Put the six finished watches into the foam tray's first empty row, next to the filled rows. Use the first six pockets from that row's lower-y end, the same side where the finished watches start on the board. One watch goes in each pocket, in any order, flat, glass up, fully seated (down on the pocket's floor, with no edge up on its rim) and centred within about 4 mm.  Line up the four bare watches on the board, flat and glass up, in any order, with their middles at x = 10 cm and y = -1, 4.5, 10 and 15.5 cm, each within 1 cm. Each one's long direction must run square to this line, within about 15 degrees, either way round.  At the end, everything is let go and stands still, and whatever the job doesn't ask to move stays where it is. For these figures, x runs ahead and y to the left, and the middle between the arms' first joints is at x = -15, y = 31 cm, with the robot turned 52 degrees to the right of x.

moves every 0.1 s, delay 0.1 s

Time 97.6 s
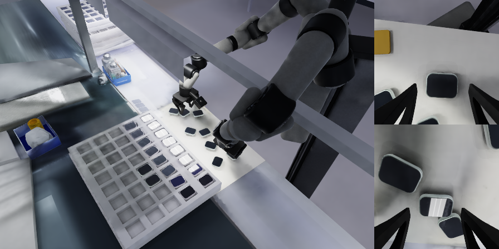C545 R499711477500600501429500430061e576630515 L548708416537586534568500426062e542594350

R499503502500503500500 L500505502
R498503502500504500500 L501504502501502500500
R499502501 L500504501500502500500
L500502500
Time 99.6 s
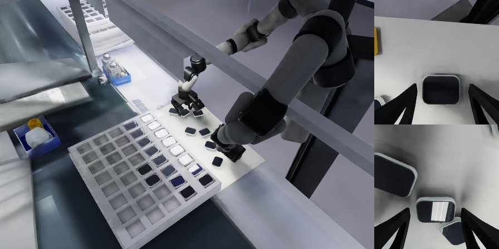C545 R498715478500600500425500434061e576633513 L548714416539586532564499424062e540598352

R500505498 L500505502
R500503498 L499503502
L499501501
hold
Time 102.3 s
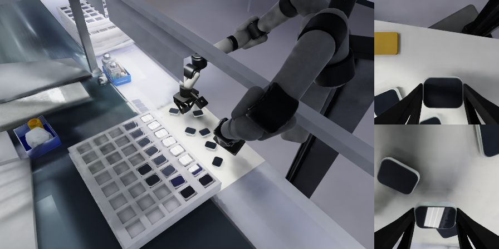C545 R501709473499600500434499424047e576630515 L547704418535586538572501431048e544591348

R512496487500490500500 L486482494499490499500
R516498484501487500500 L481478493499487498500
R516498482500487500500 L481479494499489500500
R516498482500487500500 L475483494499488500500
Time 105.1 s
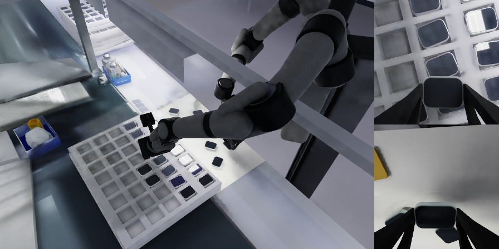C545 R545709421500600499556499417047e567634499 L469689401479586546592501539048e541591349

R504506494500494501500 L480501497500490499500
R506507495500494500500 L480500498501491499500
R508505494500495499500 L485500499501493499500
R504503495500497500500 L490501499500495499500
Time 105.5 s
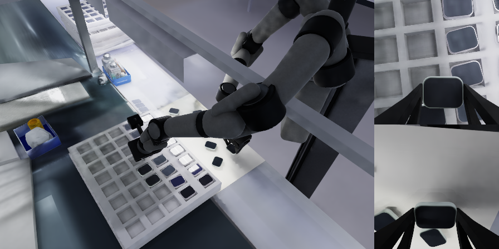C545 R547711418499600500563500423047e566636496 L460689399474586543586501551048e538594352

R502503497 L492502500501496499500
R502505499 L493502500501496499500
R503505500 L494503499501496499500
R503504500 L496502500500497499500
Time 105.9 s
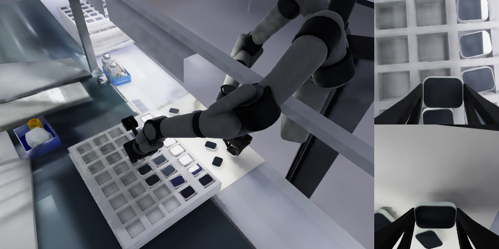C545 R547712417499600500565500424047e565637494 L457690398472586542583500555048e537596353

R502503500 L496501500500497500500
R502503500 L495501501501497500500
R502503500 L495501500501497499500
R502503500 L496501500501497499500
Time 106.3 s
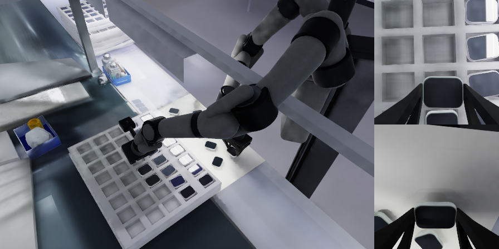C545 R548713417499600500565500424047e566638494 L455691398470586541581501558048e536597354

R502502500 L498500502
hold
hold
hold
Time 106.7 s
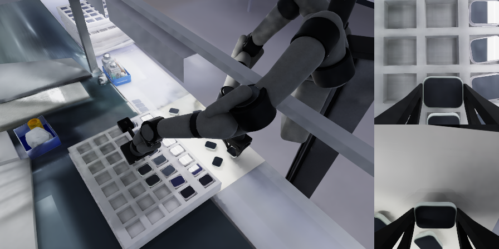C545 R548714417499600500565500424047e566638494 L454692398470586541581500559048e535598355

hold
R501502500 L500502500
R501502499 L500504500
R500502500 L501505500500499500500
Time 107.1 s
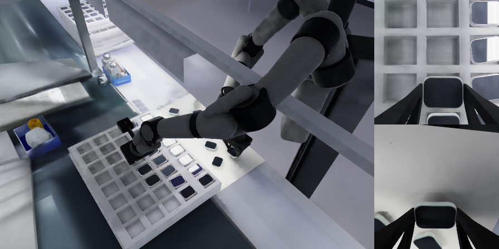C545 R548714417499600500565500424047e566638494 L454692398470586541580500560048e535598355

R500502500500501500500 L501504501
R500502500 L500503502
R500502500 L500504502500499500500
R499503501500502500500 L500505501
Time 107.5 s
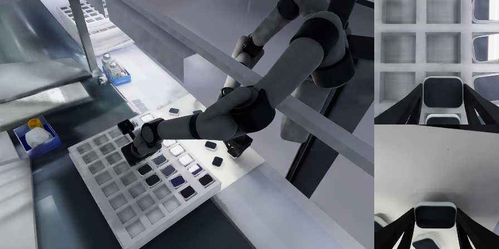C545 R548715417500600500565500424047e566639494 L454694397469586540579500561048e535599355

R499502500 L500504501
R499502500 L500504501
R499503501 L500504501
R500503501 L500504502
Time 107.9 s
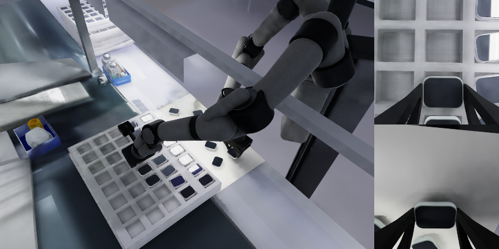C545 R548716417500600500564500423047e567639494 L454696397469587539579500562048e535600356

R500502500 L499503502
L498501501
hold
L499499501
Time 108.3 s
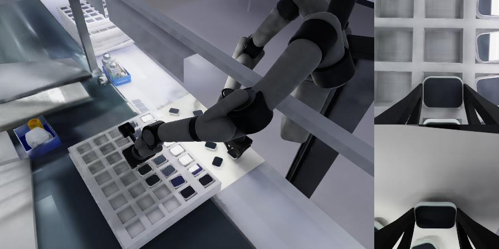C545 R549716417500600500564500423047e567639494 L454697397470587539578499562048e534601356

hold
hold
hold
hold
hold
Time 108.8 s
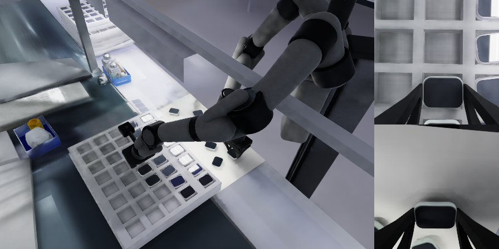C545 R548716417500600499564500423047e567639494 L454697398469586540579500562048e534601356

R500500500500500500514 L500500500500500500514
R500500500500500500508 L500500500500500500508
hold
hold
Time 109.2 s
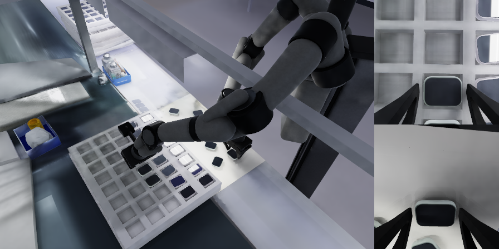C545 R548716417500600499564500423056e567639494 L454697398469586540579500562057e534601356

hold
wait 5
R500497500 L500497500500500500508
R500493500 L500494500500500500508
R499487500 L501490500500500500505
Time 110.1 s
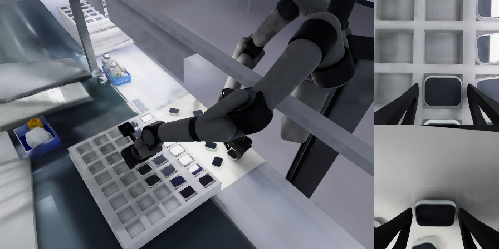C545 R548716417500600499563500423055e567639494 L454697398469586540579500562060e535600356

R498482500 L501485501
R496484504 L508485500500503499500
R495488509501502501500 L516488501500506499500
R491491516501503501500 L528494504501511499500
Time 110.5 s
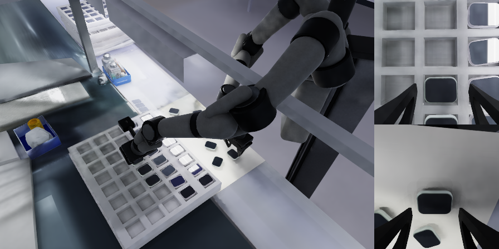C545 R548711417500600499563499423055e566636495 L455691399469586541581501559062e536597354

R488493520501504501500 L534496506501514500500
R490495516 L526498502501510499500
R492497515500502499500 L525498503501510500500
R491497517499503499500 L531497506501513500500
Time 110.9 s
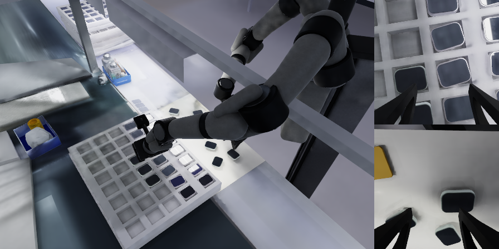C545 R544709423499600500559501419055e567634500 L466691401476586546589500545062e540593350

R489497520 L534499507501513499500
R490498520500502500500 L532499505501513500500
R489497519500503501500 L534498505501514500500
R489498519500503501500 L532498505500512499500
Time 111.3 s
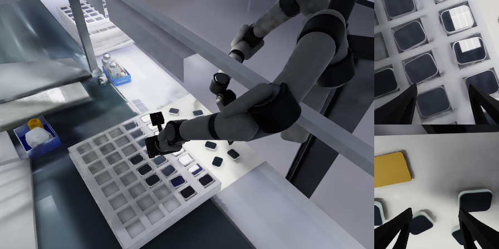C545 R540709430500600499555499416055e568632503 L479691404485585551596501528062e544590347

R490498519500502500500 L532498505500512499500
R488498521500503500500 L535497507501515500500
R488498520501503501500 L533498506501513499500
R489499521501503501500 L532499505501512499500
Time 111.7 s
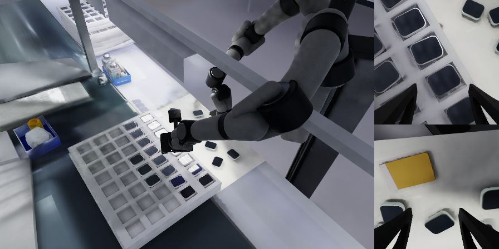C545 R536708437500600499550499414055e570630507 L492690407495585553600501509062e547587344

R489499521501503500500 L534498506501514500500
R489499521 L533499506501513499500
R489500521501503500500 L533498506501513499500
R488499522500504500500 L535498507500514499500
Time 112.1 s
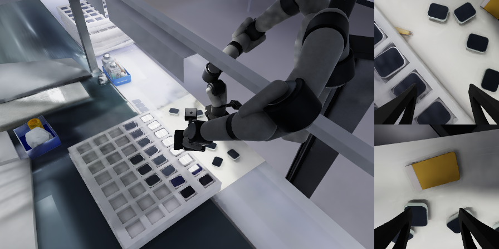C545 R532708444500600499547499412055e571629510 L504691409504584554600501493062e549585343

R489500522501503500500 L533498506500513499500
R490500522501503500500 L532498506501513499500
R489499522501503500500 L535499506501514499500
R488499521501503500500 L534500506501513499500
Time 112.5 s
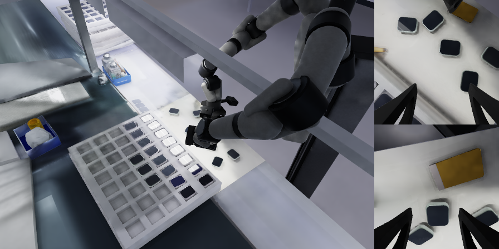C545 R528708451500600499543499410055e572627512 L516690412513584553597501474062e551583342

R490500521501503500500 L533501506500513499500
R488499522500503500500 L534503506500514499500
R490500521501503500500 L533504506501513498500
R490500521501504500500 L531509506501513498500
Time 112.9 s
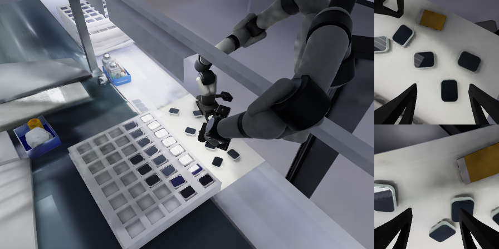C545 R522708460499600499537500407055e573626514 L531691414525583550589501454062e552583342

R490500521500503499500 L533514508501515499500
R489500521501503500500 L532515508500513498500
R492501519501503500500e498491502 L525519506500512498500
R493502515500502499500e497491501 L517521505501512499500
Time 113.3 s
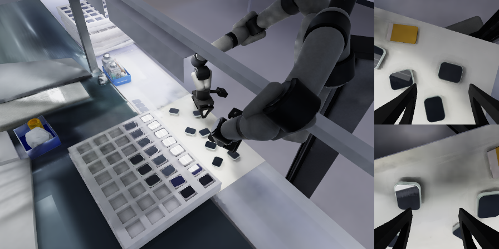C545 R518708468499600499533499405055e573625515 L543697416535583544579500438062e549587344

R490500518501503500500 L514521503501510499500
R490498514 L511517503500507499500
R496499507 L507510503501505500500
R498502506501501500500 L503509502501504500500
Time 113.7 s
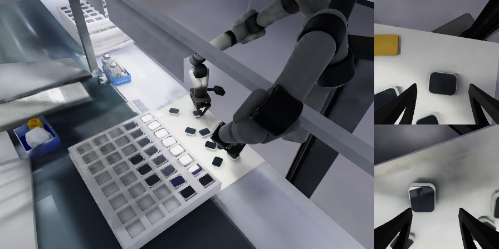C545 R515709473499600499529500404055e573624515 L548704416541582540570499429062e545592347

R498503504 L500510501500503500500
R497503505e497495499 L501509502500503500500
R499503503e497494499 L502507502501503500500
R497500502 L502506501500503500500
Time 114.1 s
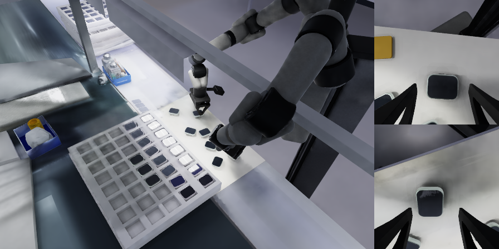C545 R515711476501600500528500404055e573624515 L549708417543582538567500425062e543595349

R495499501500501501500 L500506501
R496500502 L501505501500502499500
R497500502 L501506500500503499500
R497500501 L501505500
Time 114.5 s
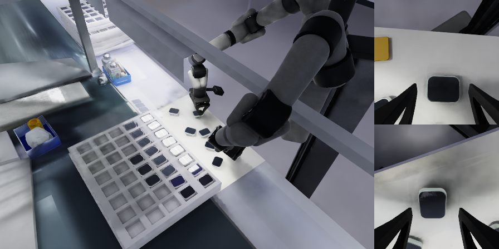C545 R514712476500600500528500404055e572623515 L548710417544582537565500424062e542597350

L502502501
hold
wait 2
R500502500500500500495 L501502499
R500504501500500500495 L502504499500501500500
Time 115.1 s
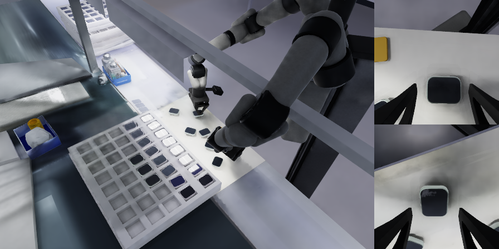C545 R513712477499600500528500404054e572623514 L549711417545581537564500423062e541598350

R501505501 L502506499
R500505500 L501505500500501500500
R500505500 L501505501
R500504500 L500503501
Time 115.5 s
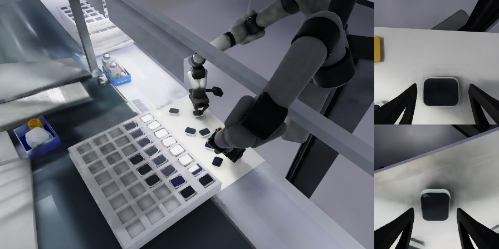C545 R514714477500600500528500404051e572624514 L549713417545582536562500422062e541600351

R500504500 L500503500
R500504500e498497499 L499504500
R500505499e497497498 L499505501
R500504500 L500505502
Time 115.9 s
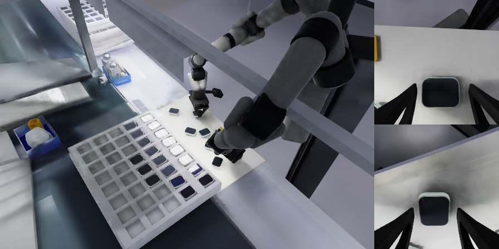C545 R514716477500600500527500404051e572625513 L550714416546582535562499422062e540601351

R498503500 L500505501
R498502500 L499503501
L498501502
L498500502
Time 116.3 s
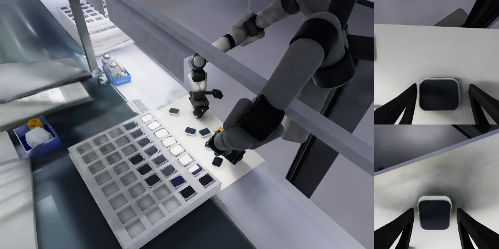C545 R514717477500600500528500404051e571625513 L550716416546582535562499421062e540602352

L498500502
hold
hold
R500500500500500500478 L499500501501500500479
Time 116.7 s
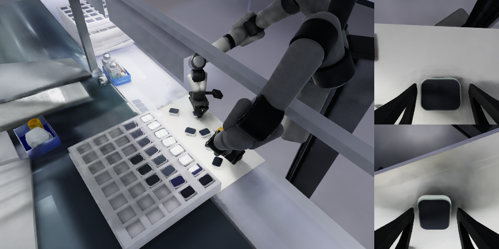C545 R514717477500600500527500404051e571625513 L550716417546582535562499422062e540602352

R500500500500500500478 L500500500500501500479
R500500500500500500490 L500500500500500500490
R500500500500500500494 L500500500500500500495
R500500500500500500494 L500500500500500500495
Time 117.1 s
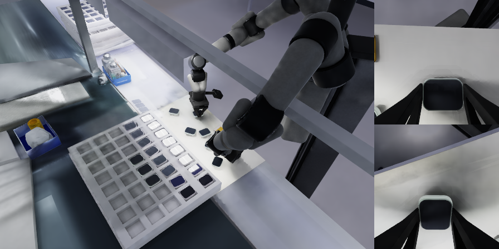C545 R514717477500600500527500404036e571625513 L550716417546581536562500421048e540602352

R500500500500500500494 L500500500500500500495
R500500500500500500504 L500500500500500500505
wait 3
R500497500 L500497500
R500493500 L500494500
R500488501 L500489499
R499482500 L501485499
R502483498501501500500 L500481497499496500500
R505485495501503500500 L499478498499492499500
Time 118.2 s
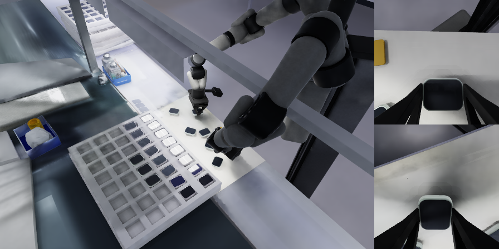C545 R513713476499600500527500404036e571623514 L549711418545581537562502421048e541599351

R510490487500504500500 L493472497499488499500
R511492483500505500500 L487468496499485500500
R510495486501504500500 L489474496499489500500
R509496485501504500500 L483479495499489499500
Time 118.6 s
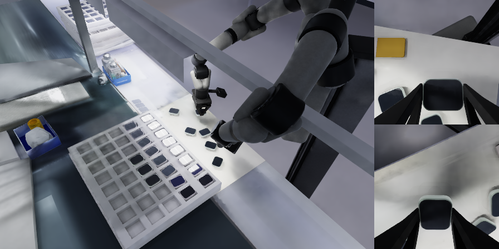C545 R517709470500600500521500402036e572620516 L546700418539581543573501432048e546590346

R511497482501505500500 L477479494499486499500
R513498480500505500500 L476479494499487499500
R514498480500505500500 L471483494500487500500
R514499481500506500500 L469488494500486499500
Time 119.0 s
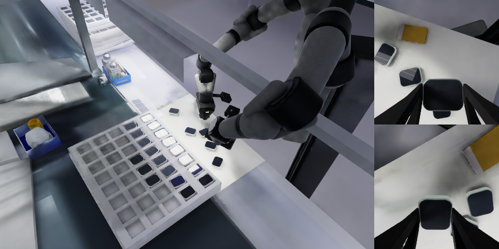C545 R520708463499600500513501401036e573620516 L537693416531581549584501445048e550585343

R515500480500505499500 L471491493499487499500
R515500479500505499500 L468494492499487499500
R515499478500505500500 L467496492499486498500
R515499478499504500500 L468498492499486499500
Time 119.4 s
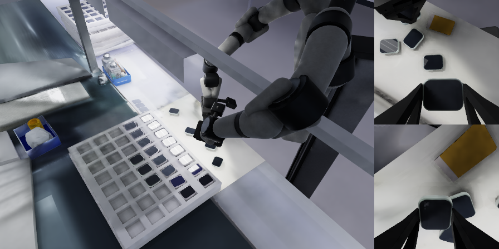C545 R525708455498600501504501400036e574621516 L523689415521581555592502462048e551583342

R516500478499505499500 L471500492499486498500
R516500478500506499500 L468501493500486498500
R516499478500504499500 L467500493500487499500
R516499477499504499500 L469500495500486499500
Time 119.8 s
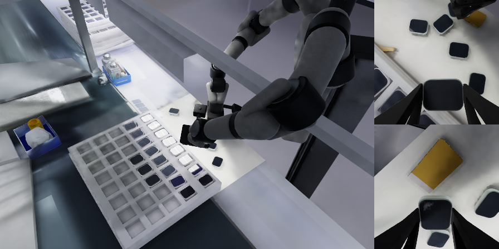C545 R530709448498600501496501400036e576624515 L510688412511582557598500480048e550584343

R515498475499505499500 L468500496500485499500
R516499477499505499500 L468500496500487500500
R516499477499505499500 L468500496500487500500
R516499476500505499500 L467500496500486499500
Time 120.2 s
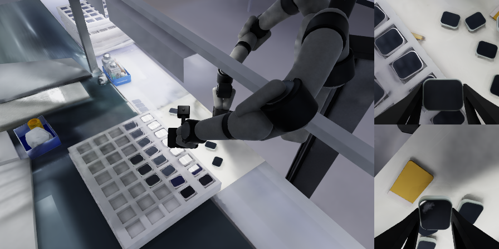C545 R535709439499600500488500401036e576628514 L496688410500582558600501499048e548586344

R515498476500504499500 L469500496501487499500
R515497476499504500500 L469500496501487500500
R514498477500505500500 L467501495500485499500
R515498478500504499500e495505490 L469500496500486499500
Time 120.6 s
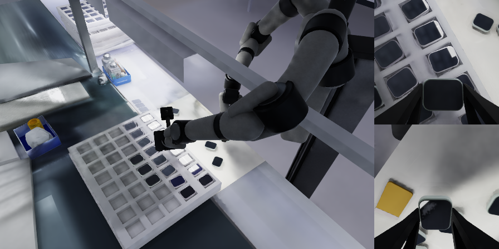C545 R540709431499600501479501402036e576633511 L483687408489581557598500518048e545588346

R515499476499504500500e493504489 L468499497501487499500
R512500477500505501500 L467501496501486499500
R510500479500505500500 L469501496500487500500
R511504484499503499500 L473501498500488499500
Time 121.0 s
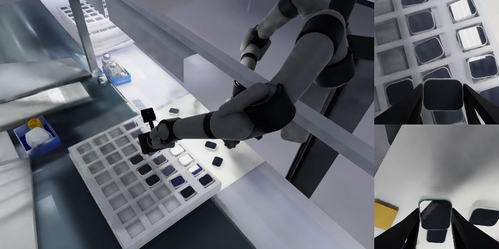C545 R545709422499600500472500404036e575636506 L468687406478581554593501537048e541592349

R508507491500503499500e495501493 L474501498501489499500
R505508495e493497494 L476500498501490499500
R502504495500501500500 L482501498500492499500
R500501495 L490501500500494499500
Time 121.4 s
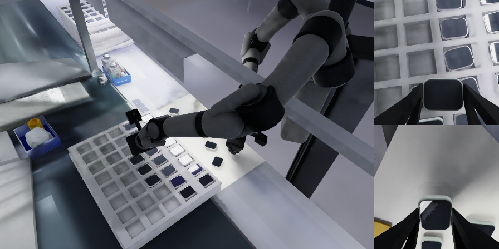C545 R548712418500600501469501405036e574638503 L458687404471581551587500549048e538594352

R502503498 L491501501501495499500
R502504500 L491501499501495499500
R503504500e494494498 L491500499501496500500
R502504499e493493498 L493500499501497500500
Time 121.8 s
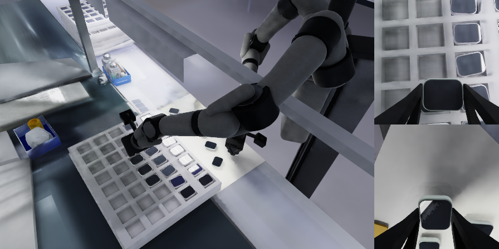C545 R548713417500600500468500405036e573638502 L454687404468581548583500555048e536596354

R500502500 L494500500500497499500
L495500499500497499500
R501501500 L495500501501497500500
R501502500 L495499500501497500500
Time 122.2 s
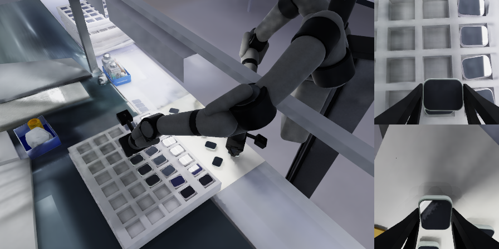C545 R548714417499600500468500405036e572637502 L451687404466582547582501558048e535597355

R501502500 L496500499501497499500
Re495495499 L497500500
Re495495499 L499501500
hold
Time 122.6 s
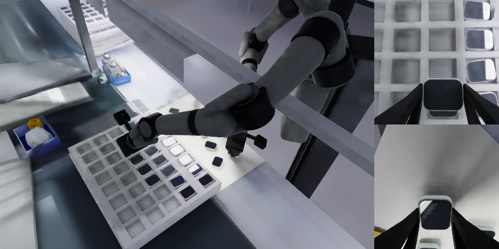C545 R548715417499600500468500405036e571636502 L450686403465581547580500560048e535597356

hold
hold
L498504504e496501507
L493512512e489503522
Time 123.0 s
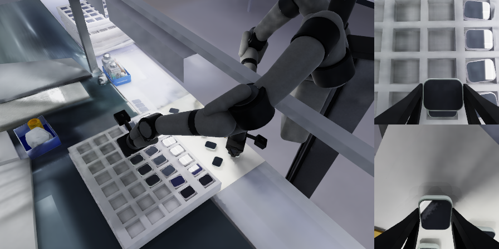C545 R548715417500600500468500405036e571636502 L449687403465581547580500560048e534598357

L488515521e485504534
L485505525e487503531
L490496519502502501500e494500516
L497495509
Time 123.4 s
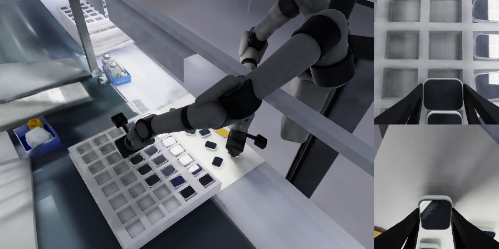C545 R548715417500600500468500405036e571636502 L446693408465582545579500561048e530599366

L501499502
hold
hold
hold
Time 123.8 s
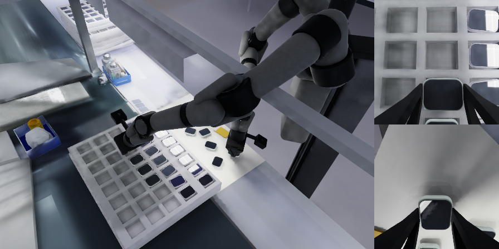C545 R548715417500600500468500405036e571636502 L445692410465582546580500560048e530599367

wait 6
R500501500 L500502499
R500501500500501500500 L500504499
R500502500 L499505500
R500502500 L500506501
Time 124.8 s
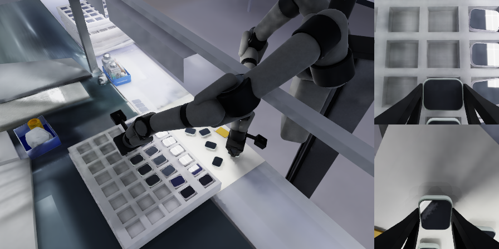C545 R548715417500600500468500405036e571636502 L445692409465581547579500561048e530599367

R499502501 L500506502
R499502500500501500500 L500505505
R500503500 L500504506
R501503500500502500500 L500505505
